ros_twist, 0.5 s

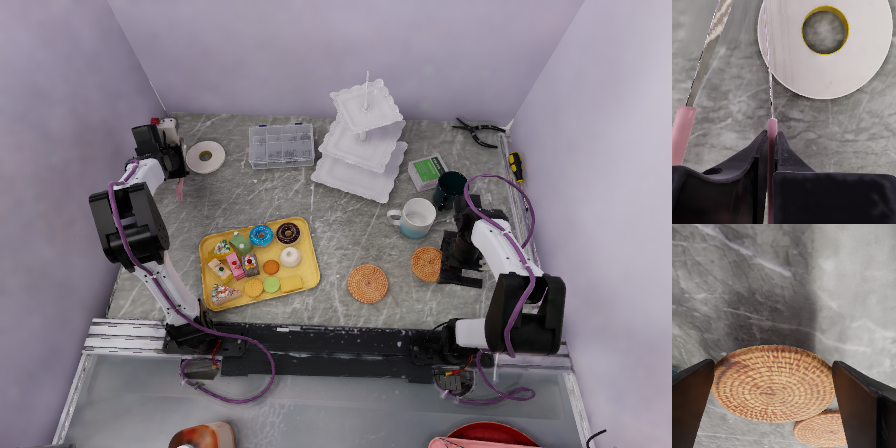R 209 -297 47, -3 -13 -99, -98 18 0, 90. L 470 449 67, 69 8 -72, 14 -99 2, 5. Camera -161 -13 972, 46 1 -89, 4 -100 1

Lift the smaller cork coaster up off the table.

right_twist: {linear: {x: 0.000, y: 0.000, z: 0.000}, angular: {x: 0.00, y: 0.00, z: 0.01}}
right_gripper: {position: 0.082}
left_twist: {linear: {x: 0.001, y: 0.025, z: -0.033}, angular: {x: 0.00, y: 0.00, z: 0.04}}
left_gripper: {position: 0.000}
